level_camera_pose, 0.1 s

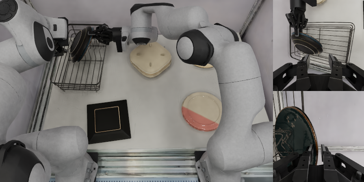R -258 790 772, -100 0 3, 0 -100 1, 18. L -320 637 576, 7 89 44, 1 44 -90, 42. Camera 973, -3 87 48, 100 4 0
R436697443400500503500400501018 L420659394507589544501544410042

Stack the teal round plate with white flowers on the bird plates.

R434695445400495504505400500018
